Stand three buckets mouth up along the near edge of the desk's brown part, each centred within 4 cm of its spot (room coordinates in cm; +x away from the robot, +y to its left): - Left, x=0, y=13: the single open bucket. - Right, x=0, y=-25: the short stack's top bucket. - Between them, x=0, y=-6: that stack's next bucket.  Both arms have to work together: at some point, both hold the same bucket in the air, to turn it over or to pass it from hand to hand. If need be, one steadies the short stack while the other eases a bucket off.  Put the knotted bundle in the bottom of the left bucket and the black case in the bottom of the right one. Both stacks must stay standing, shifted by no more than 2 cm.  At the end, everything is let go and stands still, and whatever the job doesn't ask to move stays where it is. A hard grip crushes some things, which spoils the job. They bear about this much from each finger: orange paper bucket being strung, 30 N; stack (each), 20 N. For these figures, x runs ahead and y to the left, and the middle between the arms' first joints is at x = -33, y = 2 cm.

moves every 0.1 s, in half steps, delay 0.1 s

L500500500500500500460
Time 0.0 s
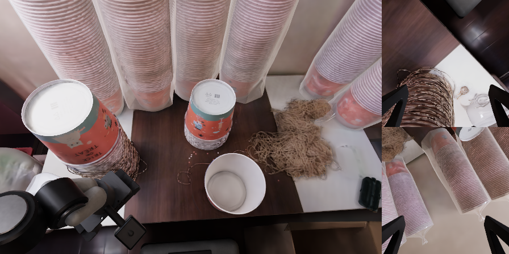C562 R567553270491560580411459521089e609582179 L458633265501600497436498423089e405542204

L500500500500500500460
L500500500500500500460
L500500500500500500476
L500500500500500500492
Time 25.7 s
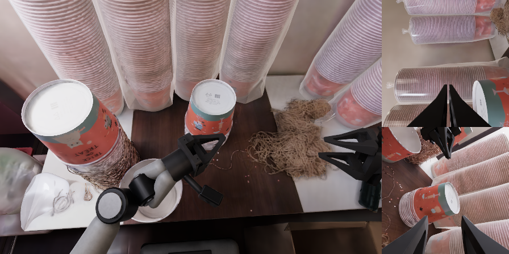C562 R570597291407524528493415551037e613542217 L521603300583500556499600502002e435615200

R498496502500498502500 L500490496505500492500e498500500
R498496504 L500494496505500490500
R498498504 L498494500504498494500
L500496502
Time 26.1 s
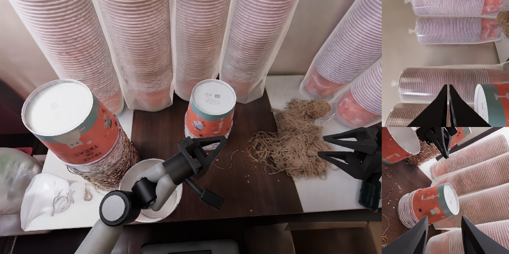C562 R569597291407523528494415552037e613542217 L521603298583494556505600503002e436616199

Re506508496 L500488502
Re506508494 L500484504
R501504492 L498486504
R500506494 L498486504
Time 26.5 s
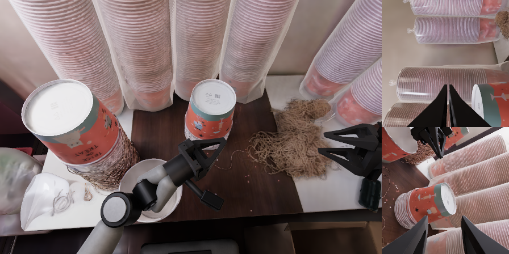C562 R569596292407523528495414551037e613543217 L521604298583494556505600503002e436616199

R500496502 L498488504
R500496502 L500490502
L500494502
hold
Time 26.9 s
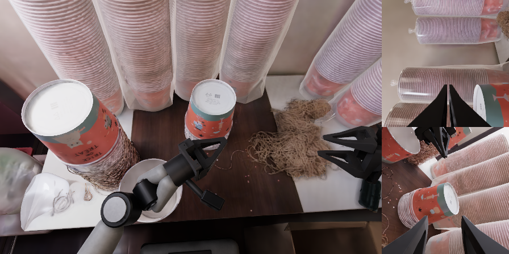C562 R569597292407523527494415552037e613543217 L522603298583493556506600503002e436616199

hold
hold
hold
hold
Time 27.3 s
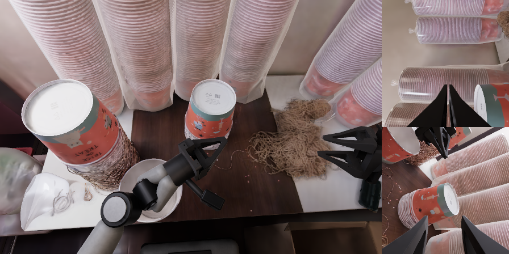C562 R569597292407523527494415552037e613543217 L522603298583493556506600503002e436616199

L498500506500500504505
L495502510497500510505
L493502520496500524506
L490502525496500532506
L488500531498500536505
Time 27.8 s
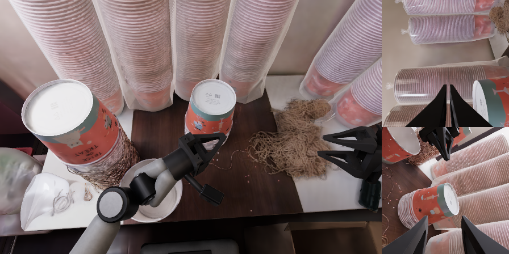C562 R569597292407523527494415552037e613543217 L521603301583503556495600502005e434614202

L488504531495502538500
L488504531495502540505
L486504531495500540505
L486508531495500540505
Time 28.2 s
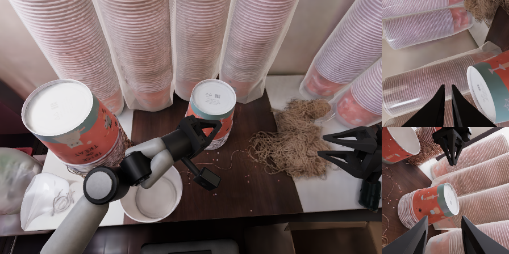C562 R569597292407523527494415552037e613543217 L518602308579526556468595500009e429608211

L490510529495502540500
L488508529495502540505
L490506529495502540500
L490506529493502540505
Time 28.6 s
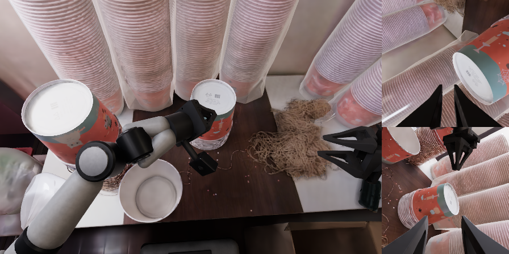C562 R569597292407523527494415552037e613543217 L515604315567549555443582497014e427599221

L490502529493502538500
L492498532495502538500
L492500530495502538500
L492500530495502538506
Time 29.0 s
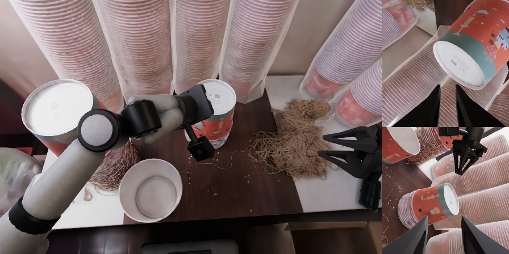C562 R569597292407523527494415552037e613543217 L512605322551568553422563495017e428590232

L490500529495502538506
L492500530495502538506
L492500530495502540500
L492500530495502540500
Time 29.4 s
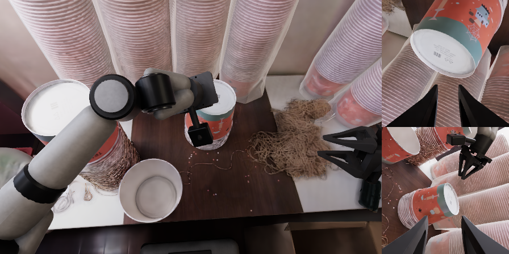C562 R569597292407523527494415552037e613543217 L509605329530581551408538493023e433580242

L492498532497502538500
L492498532497502538506
L490500529495502540506
L492502528495502538500
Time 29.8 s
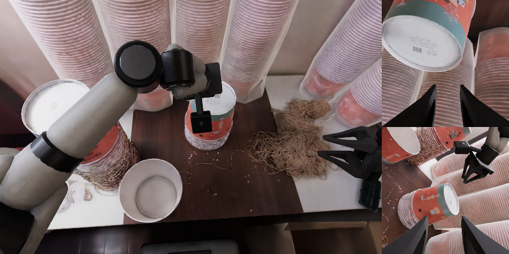C562 R569597292407523527494415552037e613543217 L506606335507587548401512492027e441571250

L494504528498502534500
L497526518498502524500
L499546510497500516500e527488510
L500556500497500510500e514498503
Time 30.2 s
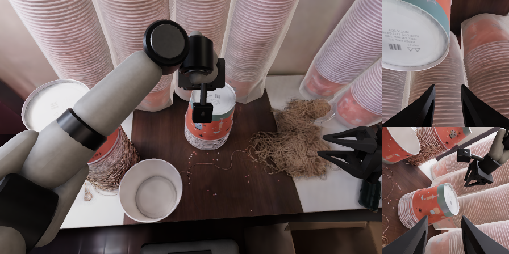C562 R569597292407523527494415552037e613543217 L505608341489587547401491493029e449564255

L498546498
L500534498
L500530496
L503532492
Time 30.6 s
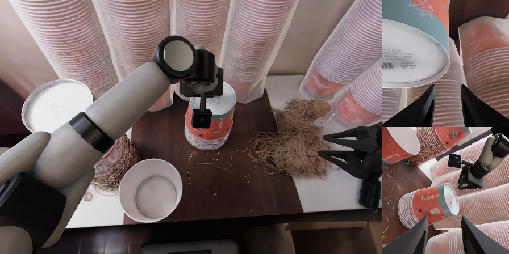C562 R569597292407523527494415552037e613543217 L505614341486587548401488492029e451565255

L500528496
L498526496
L498526494
L500524494
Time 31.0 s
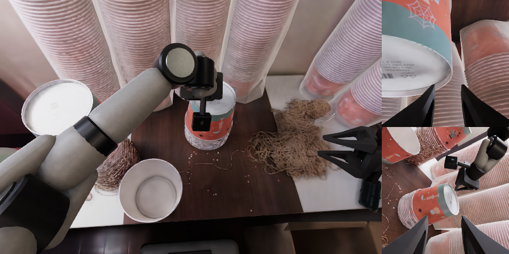C562 R569597292407523527494415552037e613543217 L505618341486587548401488493029e451566255

L500522496
L500520496
L500522494
L498522494
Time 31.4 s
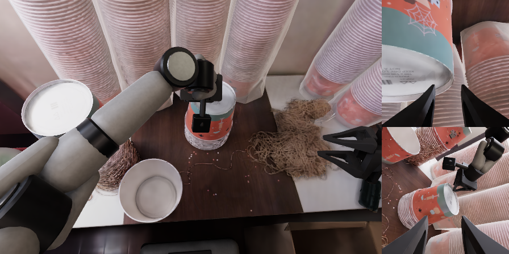C562 R569597292407523527494415552037e613543217 L505620341486587548401488493029e452567255

L498518494
L498514494
L498512494498500500477
L498512494498500500477
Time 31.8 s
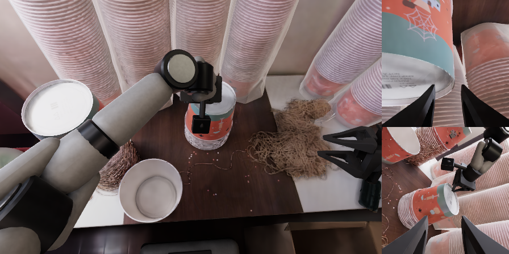C562 R569597292407523527494415552037e613543217 L505621341486587548401488493022e452568255

L498508496498500500490
L498506498
L500504498
L498504498
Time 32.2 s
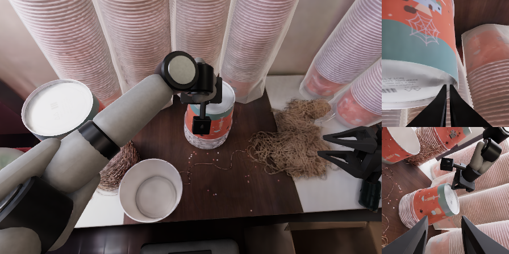C562 R569597292407523527494415552037e613543217 L505621341486587547401488493003e452568255

L498504498
L498504498
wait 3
L502498502
L502492504
L500486506
L500478506
L499464508
L499454508
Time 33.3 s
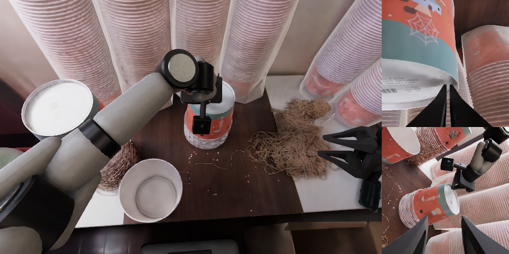C562 R569597292407523527494415552037e613543217 L505621341486588546401488493003e452567255

L501460510
L501470510
L502480506
L502482506
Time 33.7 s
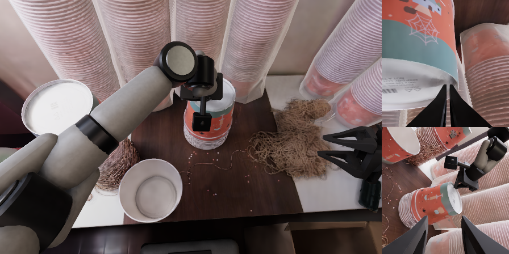C562 R569597292407523527494415552037e613543217 L505618341486588545401488493003e452566255

L501482508
L501482508
L502484506
L502490502
L500496502
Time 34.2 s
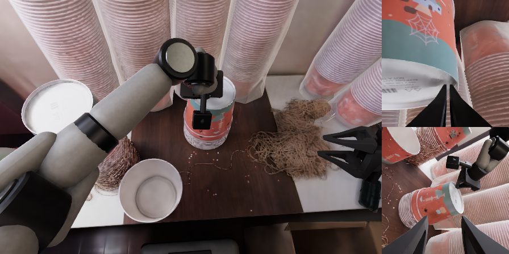C562 R569597292407523527494415552037e613543217 L505617342486588546401488493003e452565255

hold
hold
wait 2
L500482500
L500464500
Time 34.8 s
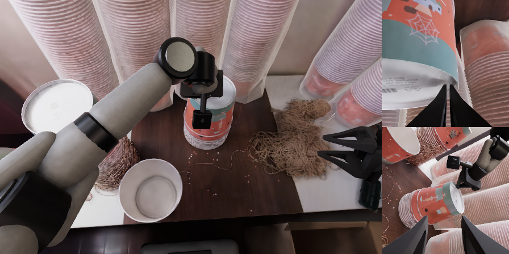C562 R569597292407523527494415552037e613543217 L505616342486588546401488493003e452564255

L500426500
L500400500
L496386504
L494386504e500416500
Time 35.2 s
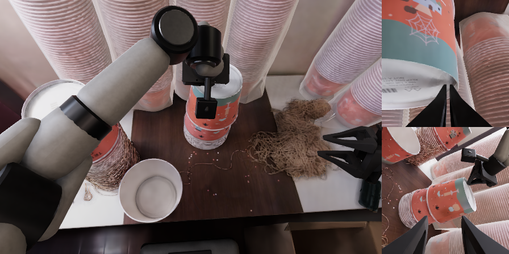C562 R569597292407523527494415552037e613543217 L506600341487588546401489493003e452557256

L494404496502500496500e494420494
L492416495502498494500
L497460486503498482500
L504496474502498470500
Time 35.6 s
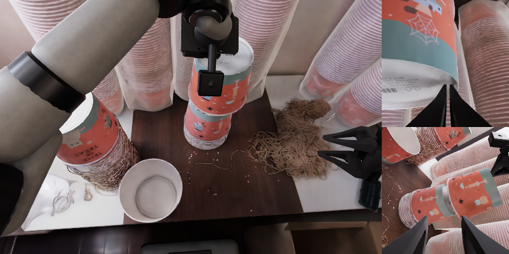C562 R569597292407523527494415552037e613543217 L507581340491587548400493494003e450545255

L500524468500498464500e428522471
L494536470500496464500e428530467
L494534470500498464500
L504534466501500462500
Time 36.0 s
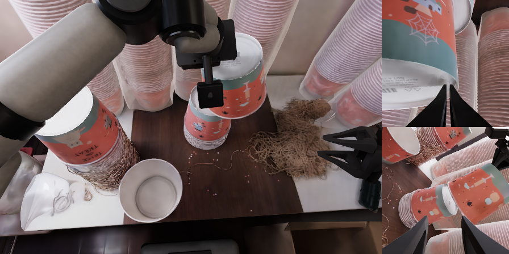C562 R569597292407523527494415552037e613543217 L510582334513585551402519494003e438549250

L502532468501498462500
L502532466501498462500
L500532468501496462500
L500534468501496462500
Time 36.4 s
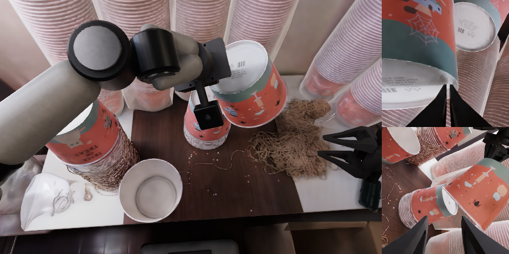C562 R569597292407523527494415552037e613543217 L513585327537577552411546496003e428559243

L502534468503498462500
L504532466502498464500
L504532466500498464500
L504530466501498462500
